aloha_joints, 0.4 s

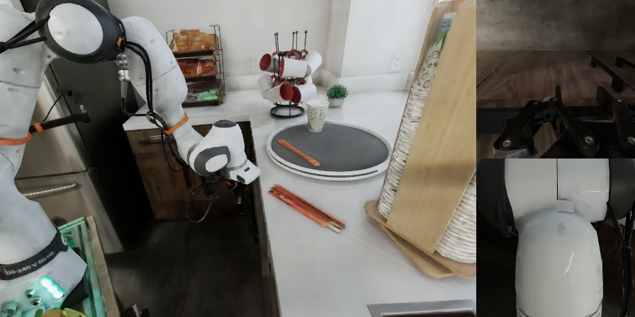R joints -6 34 0 -127 -3 168 32, 556 -57 -130, 10 -2 -99, 59 81 4, 53. Camera 194 -595 456, 48 72 -50, 80 -59 -8
[-0.112, 0.591, 0.003, -2.221, -0.058, 2.928, 0.567, 0.60]

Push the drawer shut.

[-0.157, 0.629, 0.021, -2.144, -0.057, 2.926, 0.521, 0.61]
